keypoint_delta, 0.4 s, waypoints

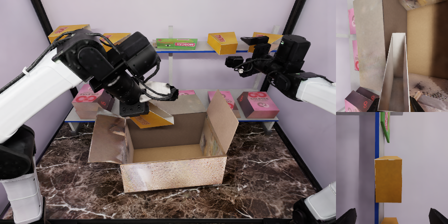R 272 259 651, -41 0 91, 0 -100 0, 86. L -72 323 404, 23 83 51, 7 51 -86, 31. Camera 653, -1 65 76, 100 1 0

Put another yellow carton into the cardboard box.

R500500500500496500500505500 L506512505494505484493517480
